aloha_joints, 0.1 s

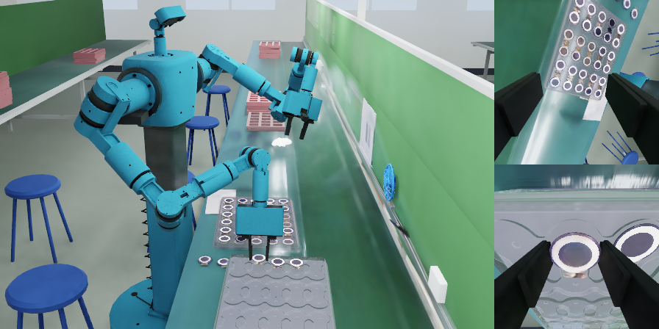R joints 144 -78 37 81 38 -115 122, 504 -372 103, 5 -20 -98, 96 26 0, 42. L joints -146 -81 133 -102 -73 113 -25, 460 189 324, -13 -37 -92, -74 -58 34, 58. Camera 938 -1680 900, -32 88 -34, 94 34 0
[-2.554, -1.415, 2.314, -1.776, -1.281, 1.974, -0.429, 0.81, 2.517, -1.369, 0.652, 1.421, 0.662, -2.001, 2.124, 0.58]

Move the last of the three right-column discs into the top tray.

[-2.547, -1.420, 2.317, -1.779, -1.275, 1.967, -0.425, 0.80, 2.513, -1.369, 0.652, 1.421, 0.661, -1.998, 2.124, 0.54]
